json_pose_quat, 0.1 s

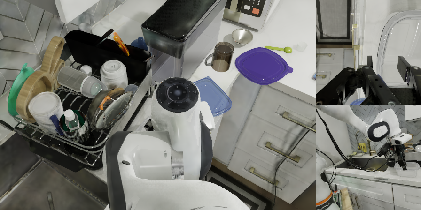R 517 -148 87, 25 -10 -96, 75 65 13, 43. Camera 159 1 765, 58 -19 -79, -31 -95 0
{"arm": {"position": [0.517, -0.148, 0.087], "rotation": [0.136, 0.421, 0.897, 0.008], "gripper": 0.043}}

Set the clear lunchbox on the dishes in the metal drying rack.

{"arm": {"position": [0.520, -0.152, 0.065], "rotation": [0.134, 0.424, 0.895, 0.008], "gripper": 0.044}}
